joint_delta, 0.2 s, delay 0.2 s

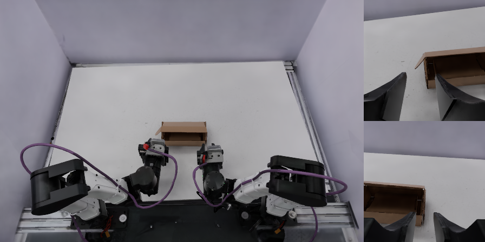R joints 76 87 17 69 76 -3, 222 -95 137, 100 0 0, 0 -100 5, 26. L joints -72 82 16 67 -67 5, 237 93 152, 100 -9 1, -9 -99 -7, 42. Camera -176 -4 969, 52 0 -85, -2 -100 -1

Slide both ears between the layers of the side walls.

R500500500501500500501 L503500502483502501501
